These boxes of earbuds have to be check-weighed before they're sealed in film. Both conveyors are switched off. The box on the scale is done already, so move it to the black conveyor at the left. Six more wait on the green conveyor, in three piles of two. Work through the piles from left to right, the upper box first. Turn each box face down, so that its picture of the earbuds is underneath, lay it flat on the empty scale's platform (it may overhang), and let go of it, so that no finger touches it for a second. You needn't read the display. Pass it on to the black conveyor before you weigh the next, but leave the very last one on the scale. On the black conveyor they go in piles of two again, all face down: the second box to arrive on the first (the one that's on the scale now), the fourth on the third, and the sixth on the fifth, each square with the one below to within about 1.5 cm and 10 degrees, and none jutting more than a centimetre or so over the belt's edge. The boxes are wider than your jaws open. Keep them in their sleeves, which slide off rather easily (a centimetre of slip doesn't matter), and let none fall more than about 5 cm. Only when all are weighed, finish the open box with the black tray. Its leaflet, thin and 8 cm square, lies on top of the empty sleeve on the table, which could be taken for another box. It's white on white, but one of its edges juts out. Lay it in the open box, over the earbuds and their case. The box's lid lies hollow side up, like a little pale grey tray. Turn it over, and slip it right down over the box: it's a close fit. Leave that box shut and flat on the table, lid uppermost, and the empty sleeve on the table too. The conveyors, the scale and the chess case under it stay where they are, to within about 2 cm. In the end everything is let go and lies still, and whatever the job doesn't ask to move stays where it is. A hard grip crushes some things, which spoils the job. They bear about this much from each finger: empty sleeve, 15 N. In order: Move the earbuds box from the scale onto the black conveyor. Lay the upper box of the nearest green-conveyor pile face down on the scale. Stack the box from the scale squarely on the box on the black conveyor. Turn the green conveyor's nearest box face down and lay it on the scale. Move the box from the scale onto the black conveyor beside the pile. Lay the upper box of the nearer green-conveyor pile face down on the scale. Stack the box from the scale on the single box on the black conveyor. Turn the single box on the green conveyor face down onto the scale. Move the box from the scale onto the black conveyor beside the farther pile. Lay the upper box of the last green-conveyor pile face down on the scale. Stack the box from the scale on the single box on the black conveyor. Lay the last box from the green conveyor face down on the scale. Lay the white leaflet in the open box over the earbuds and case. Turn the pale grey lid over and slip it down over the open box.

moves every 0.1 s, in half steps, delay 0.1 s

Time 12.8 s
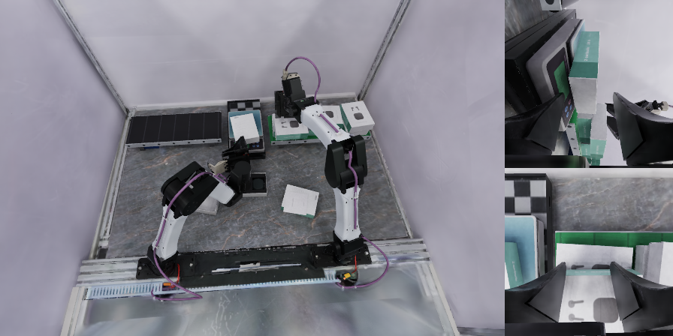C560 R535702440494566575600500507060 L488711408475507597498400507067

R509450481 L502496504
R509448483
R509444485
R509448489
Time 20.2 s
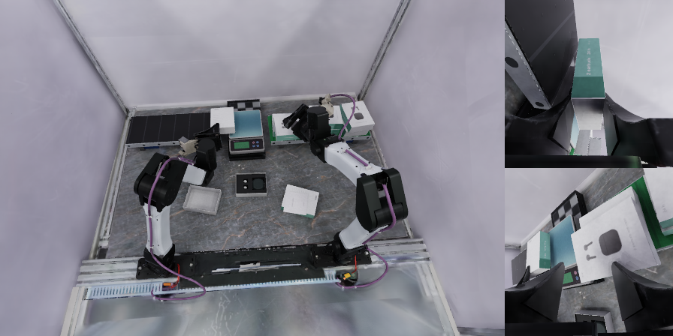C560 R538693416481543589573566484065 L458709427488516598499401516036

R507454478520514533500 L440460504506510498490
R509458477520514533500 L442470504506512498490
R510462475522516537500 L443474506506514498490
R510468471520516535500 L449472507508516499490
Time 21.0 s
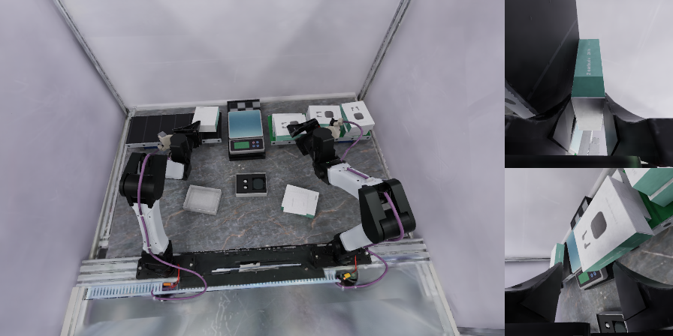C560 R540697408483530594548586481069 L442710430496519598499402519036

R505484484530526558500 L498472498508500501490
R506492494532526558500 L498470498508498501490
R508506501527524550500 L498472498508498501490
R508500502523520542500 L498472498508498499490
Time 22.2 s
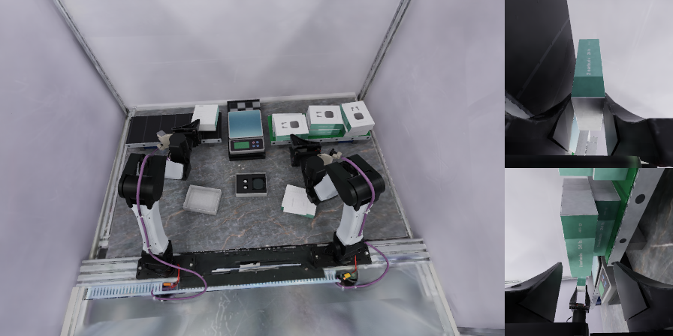C560 R541709408494510599506599491070 L442707430497517599499401517036

R502488494507504508500
R502484492506504506500
R502482492506502504500
R502484492 L500504500
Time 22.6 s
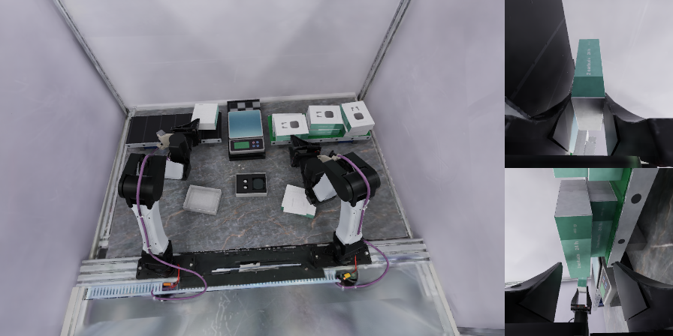C560 R541710408495507600502600493070 L442706430497515599499401515036

R501488492 L500506500
R501490492 L500506500
R500488496 L500506500
R500486498 L500504500
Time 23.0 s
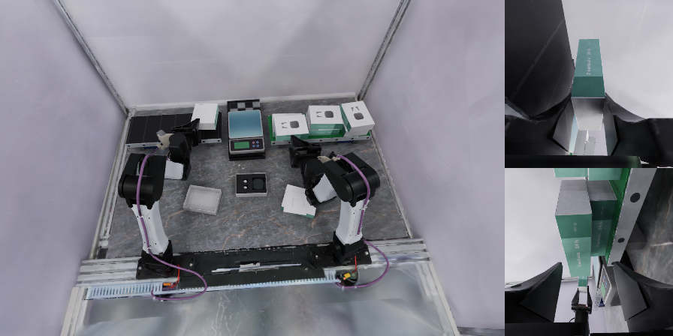C560 R541710407495507600502600493070 L442706430497515599499401515036

R500486500 L500506500
R500488500 L500504500
R500494500 L500504500
L500504500
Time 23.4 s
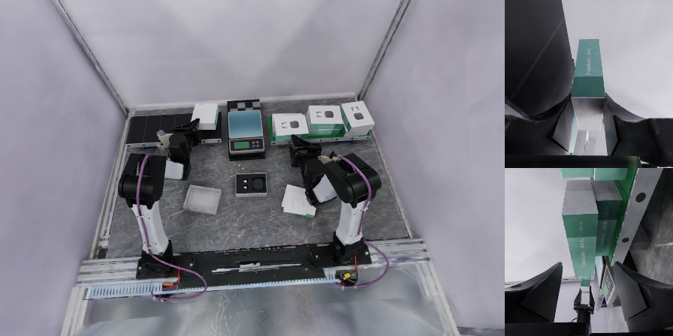C560 R541708407496506600501600494070 L442706430497515599499401515036

L500504500
L500504500
L500504500
L500504500
L500504500
L500504500
L500504500
L500504500
L500504500
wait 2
L500504500
hold
R497502512500500500512 L500512500498498502490
R496500524502502500512 L500520500
R496500536502502500509 L498528498496496502490
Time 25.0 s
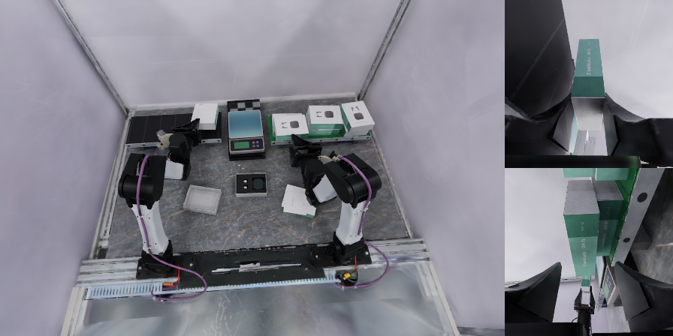C560 R541708407496506600501600495077 L442706430496515599499401515036

R493498546 L498534498496496502490
R496506538 L500530498
R498514534498502498500 L500520498
R502516532 L500508498
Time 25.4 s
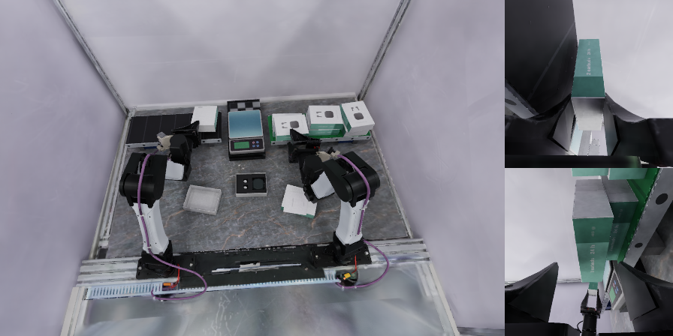C560 R539705411495503600500600497082 L441710430494518598499402518036

R502516536
R502512532
R502510528
R502512528498502498500
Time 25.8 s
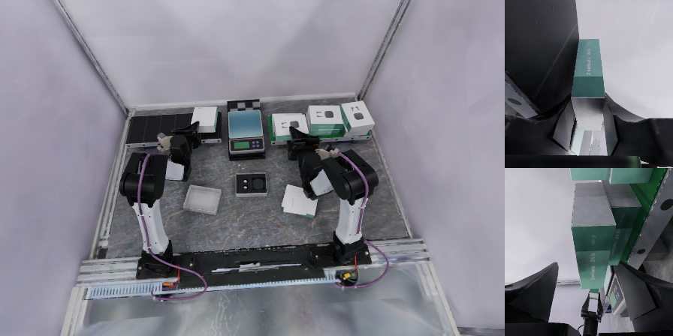C560 R539705414496502600500600498082 L441710430494518598499402518036

R502510530
R502510530
R502512524
R503514520
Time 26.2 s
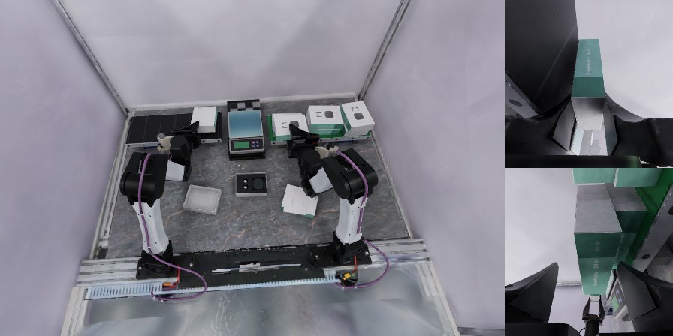C560 R539704416496502600500600498082 L441710430494516598499401516036

R503518516
R503516516
R503516514
R503514514
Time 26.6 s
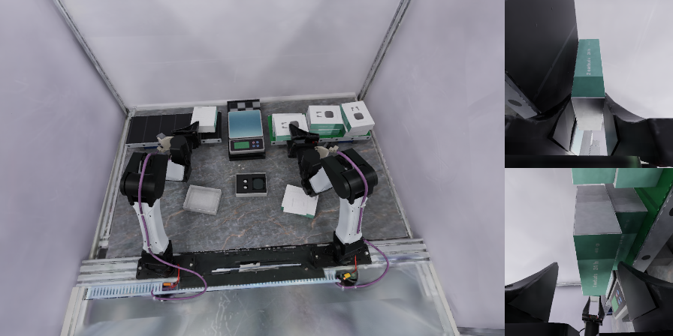C560 R539705416496502600500600498082 L441710430494516598499401516036

R503512512
R501508508
hold
hold
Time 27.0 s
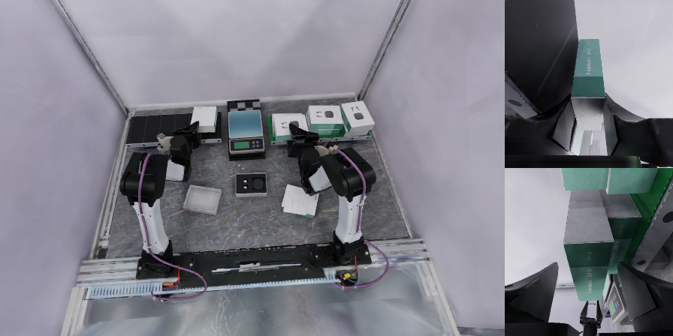C560 R540706418497504600500600496082 L441710430494516598499401516036

hold
hold
hold
R500500500500500500460 L506504500
R500500500500500500460 L510508501500498502490
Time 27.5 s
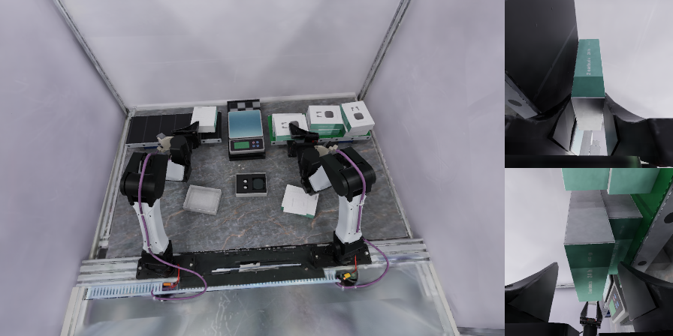C560 R539706418497503600500600497072 L441710430494516598499401516036

R500500500500500500460 L510508501
R500500500500500500460 L508504501
R500500500500500500460 L504502500500500500518
R500498500502500500465 L504502500500500500518
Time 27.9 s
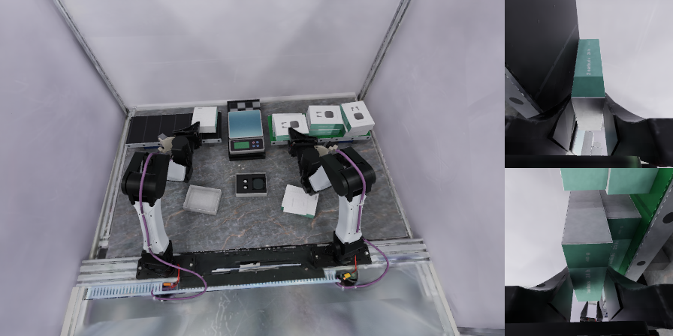C560 R539707418497504600501600496036 L442711430492516598499401516036

R500498500502500500465 L504502500500502500517
R500498500502500500465 L504506500
L504506498
L504508498
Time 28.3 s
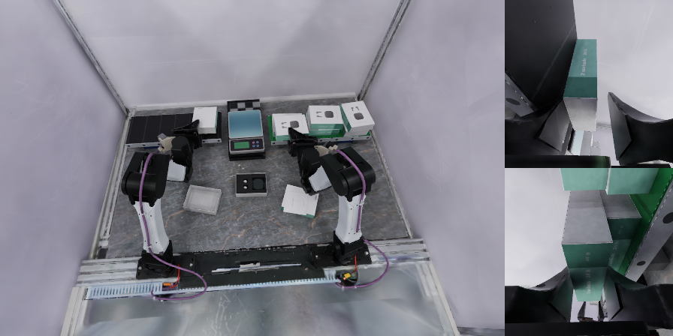C560 R539707418497503600501600497036 L442710430492515599499401515053

L502506500
L502506500
L502506500
R496478498 L502504500
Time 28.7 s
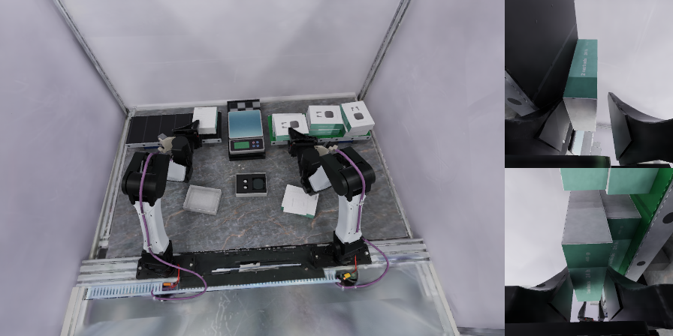C560 R539707418497503600501600497036 L442711430492515599499401515053

R494458498 L502504500
R488428495502490492490 L503504480494500500500
R482402495507480482490 L503502460488500499500
R482398495511478483490 L503502454486500501500
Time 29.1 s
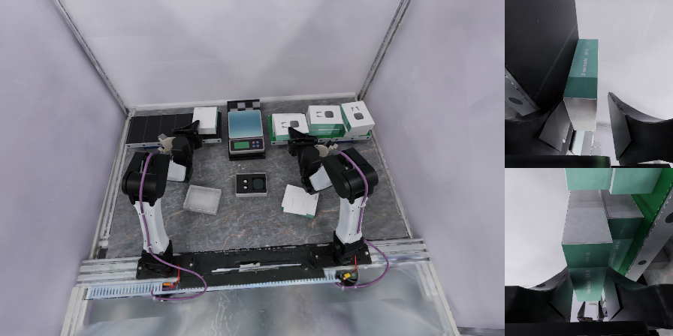C560 R539705418496506600504600494036 L442711429493516598499401516053

R476402498515472479490 L498492442482500501500
R466422498516468475490 L492482437480498501500
R456440495514466473490 L503470424488498499500
R452442493516466473490 L517460419498500498500
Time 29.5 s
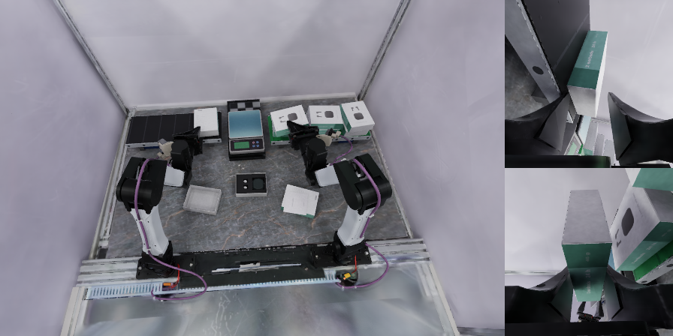C560 R536696418482505598517598498036 L443710420494524597500403524052

R454438491517468477490 L527464424504500496500
R450432491521466477490 L538484430508498497506
R446426491524464475490 L544490439512496495506
R454428491523472481490 L531486458514494495505
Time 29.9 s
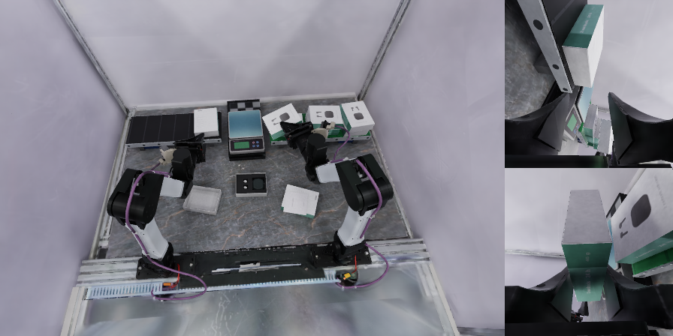C560 R530696418470507595529596502036 L450709409498523597502403523056

R455428489523472483490 L534482464516494493500
R455430487523472483490 L536480468518492493500
R453430487521472483490 L540490464516492493500
R451426487523470481490 L555504457514494493506
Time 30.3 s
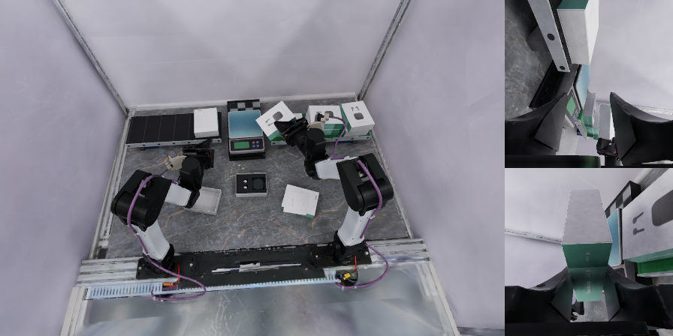C560 R525694418458507591538592510036 L459707403501516599502401516058

R449426487523470481490 L551508459512492493506
R451430485521472481490 L545506461512490493505
R461434486543476449490 L522498475510488495500
R471440484567482416490 L495494490506486494500
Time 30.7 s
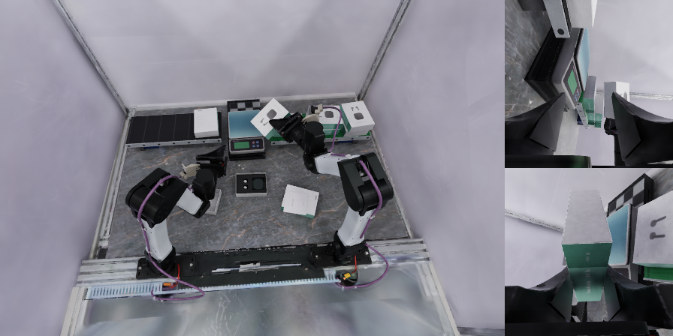C560 R520692418449509585547586519036 L472709396505511599502401511064

R479442483589484389490 L476494500504486494500
R485438485602486374490 L476498502500488496500
R490436493608488369490 L478504501498490498500
R496436500613492365490 L480508501496492498500
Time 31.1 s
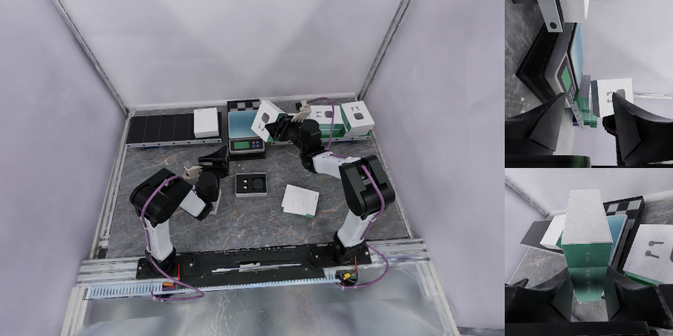C560 R517692416444510582577544547036 L473707395502507600500400507064

R500436502613494365490 L484508499496494500500
R504436502615496363490 L490506499
R506436502615496363490 L494504502
R508436501615496363490 L496502502
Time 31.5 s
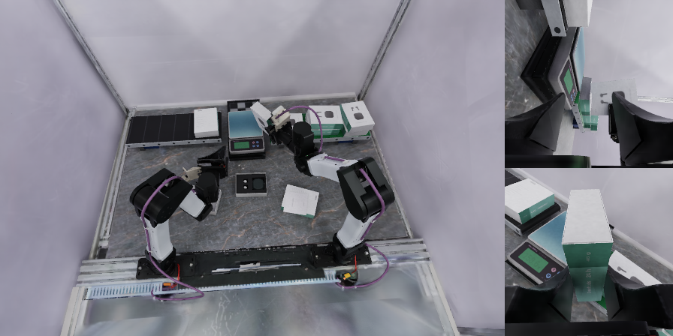C560 R515691417442510581571456556036 L471708395499508600499400508064

R486446501597484398490
R462458504575470429490
R439468508557460453490
R423476509544452465490 L502496500
